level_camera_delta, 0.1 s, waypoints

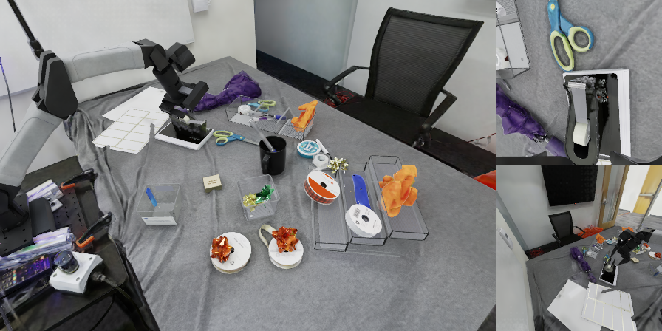R -264 488 850, 19 93 31, -52 36 -77, 74. Camera 623, -4 67 74, 100 6 0

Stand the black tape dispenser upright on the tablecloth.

R498512500496500501501
